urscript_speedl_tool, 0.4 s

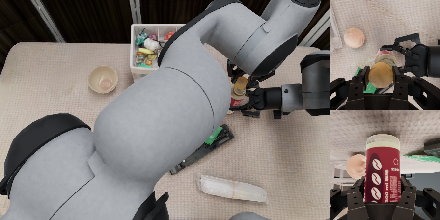R 239 767 339, -92 38 11, -12 -1 -99, 48. L 232 633 351, -2 100 3, 98 3 -18, 35. Camera 839, -1 93 37, 100 1 0

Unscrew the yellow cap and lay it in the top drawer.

speedl(in_tool([0.001, 0.000, -0.001, 0.00, 0.00, 0.00]), a=5) # right
rq_move(230) # right
speedl(in_tool([-0.001, 0.001, 0.001, 0.00, -0.01, -0.01]), a=5) # left
rq_move(255) # left
